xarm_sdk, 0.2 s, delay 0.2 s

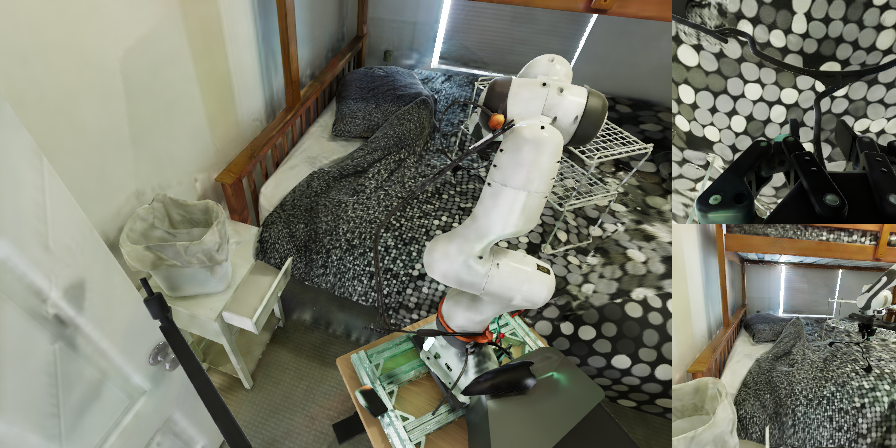R 406 -472 142, -9 -10 -99, 84 -54 -2, 40. Camera -297 464 970, 64 -27 -72, -39 -92 0
arm.set_servo_cartesian([405.5, -471.9, 141.7, -178.7, 7.9, 57.7])
arm.set_gripper_position(382)

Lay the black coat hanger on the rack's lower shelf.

arm.set_servo_cartesian([404.7, -473.0, 140.9, -180.4, 7.1, 58.0])
arm.set_gripper_position(387)
